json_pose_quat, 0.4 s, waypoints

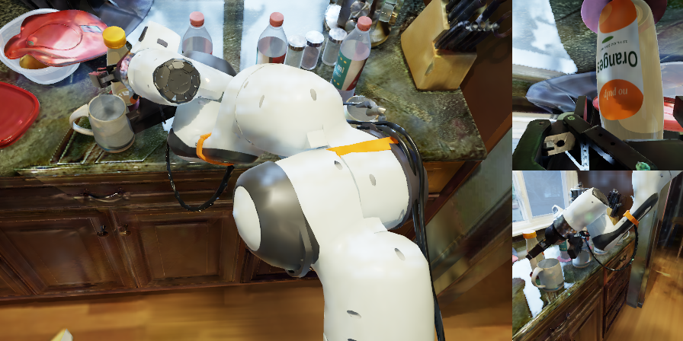R 695 464 322, 62 48 -62, -61 79 0, 83. Camera -27 197 1091, 54 -4 -84, 7 -99 9
{"arm": {"position": [0.695, 0.464, 0.322], "rotation": [0.415, -0.287, 0.852, 0.143], "gripper": 0.083}}

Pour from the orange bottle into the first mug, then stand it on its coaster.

{"arm": {"position": [0.694, 0.461, 0.323], "rotation": [0.413, -0.288, 0.853, 0.140], "gripper": 0.088}}
